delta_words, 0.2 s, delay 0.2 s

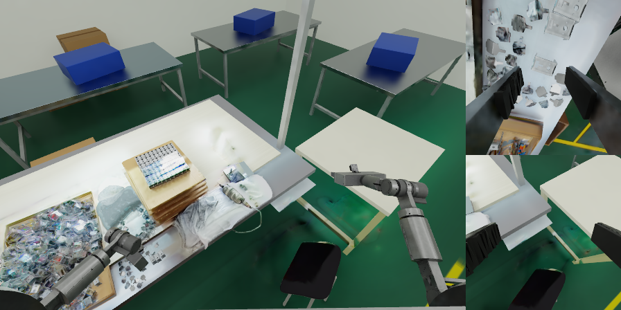R 505 814 648, -1 68 73, 100 -1 1, 96. L -453 1083 351, 0 100 1, 82 1 -58, 45. Base. Camera 1160, -1 72 69, 100 1 0

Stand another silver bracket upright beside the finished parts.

L left 80 down 6 near 32 tipaway 1 cw 7 tipleft 1 open 1 B500500499
